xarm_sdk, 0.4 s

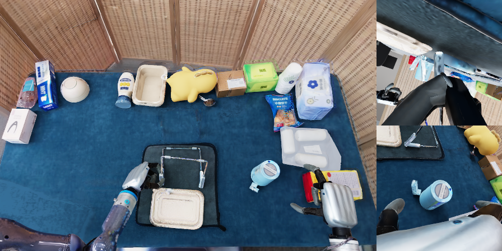R 324 -363 196, 48 51 -71, 88 -27 40, 105, tips 3 65 142, 0 159 143, -20 74 102, -28 69 77, -43 71 65. L 367 53 51, 10 -91 -41, 90 26 -35, 9, tips -1 98 109, 20 115 138, 28 80 100, 37 74 77, 49 74 66. Camera 236 -29 864, 38 0 -93, 1 -100 1
right.set_servo_cartesian([323.5, -362.5, 195.8, 150.8, -35.4, 90.9])
right.set_gripper_position(850)
right.move_thumb(2.6, 65.0, 142.0)
right.move_index(0.1, 158.5, 143.2)
right.move_middle(-20.3, 74.1, 102.2)
right.move_ring(-28.3, 69.3, 77.5)
right.move_little(-42.9, 71.2, 65.1)
left.set_servo_cartesian([367.4, 53.3, 51.2, -139.7, 57.7, 141.7])
left.set_gripper_position(77)
left.move_thumb(-0.5, 97.5, 109.0)
left.move_index(20.0, 115.1, 137.6)
left.move_middle(28.2, 80.3, 100.2)
left.move_ring(37.2, 74.2, 77.0)
left.move_little(48.5, 74.3, 65.6)

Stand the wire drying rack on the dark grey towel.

right.set_gripper_position(845)
left.set_servo_cartesian([368.9, 52.1, 47.4, -139.6, 57.8, 141.7])
left.set_gripper_position(0)
left.move_index(20.0, 114.9, 137.5)
